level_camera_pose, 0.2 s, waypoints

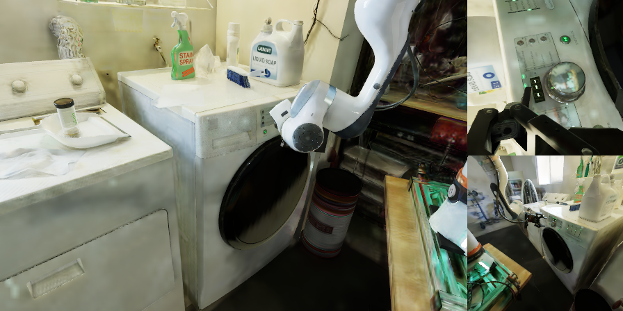R 206 348 887, 7 28 96, -10 96 -28, 87. Camera 291, 3 48 88, 100 -5 0
R551587472507528596490596472087

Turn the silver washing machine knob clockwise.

R550589477507529596490596472088
